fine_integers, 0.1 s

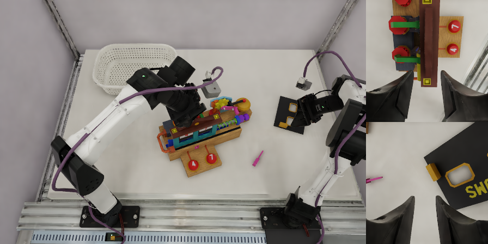R 339 -366 71, 21 60 -77, 58 -71 -40, 33. L 249 45 247, 22 -50 -84, -93 -37 -2, 41. Camera -182 46 958, 50 1 -86, 1 -100 -1
33882,-36626,7050,-24331,-7009,-5196,3314,24884,4501,24668,22761,-15552,6884,4092

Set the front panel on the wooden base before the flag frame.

33823,-36453,7227,-25669,-1323,-2994,3528,24884,4500,24667,22760,-15554,6883,4116
